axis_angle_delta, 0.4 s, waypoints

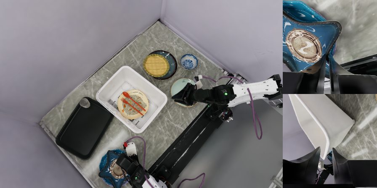R 236 -95 207, 76 23 -61, -57 -21 -79, 29. L 177 332 79, 35 -6 -93, -52 -84 -14, 8. Camera 188 232 1119, 21 -22 -95, -72 -69 0

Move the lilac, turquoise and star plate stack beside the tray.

right position: 7.6 -8.0 -5.0; rotation: 0.17 -0.21 -0.96 17.0; gripper: 2.8
left position: 0.8 0.5 -0.8; rotation: 0.78 -0.29 0.56 1.6; gripper: 0.0
